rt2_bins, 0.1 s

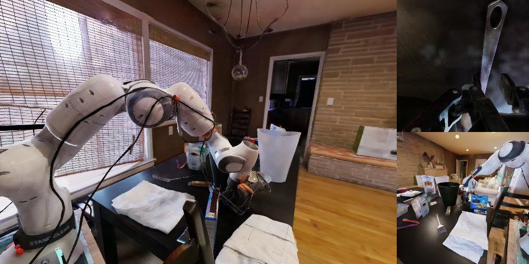R 640 -198 22, 7 30 -95, -98 21 -1, 32. Camera 1 -601 537, 70 68 -21, 70 -71 2

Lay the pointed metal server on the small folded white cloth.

0 128 128 128 128 128 128 162
